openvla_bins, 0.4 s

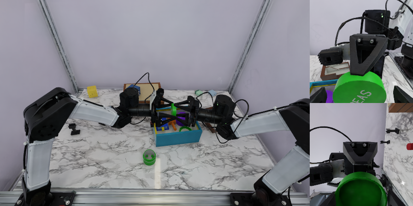R 92 33 643, -97 -16 18, -1 77 63, 61. L 73 33 642, 100 1 3, 1 64 -77, 89. Camera 658, 1 -76 -64

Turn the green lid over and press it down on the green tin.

128 128 128 128 128 128 133 128 128 129 128 128 128 134
